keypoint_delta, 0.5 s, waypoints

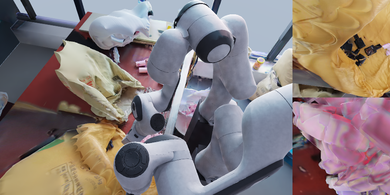R -69 971 432, -41 87 28, -57 0 -82, 0. L -27 690 118, 0 100 1, 19 -1 98, 78. Camera 1002, 0 84 54, 100 0 0

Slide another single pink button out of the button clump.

R493509495499500502500500502 L500500500500499499499499499
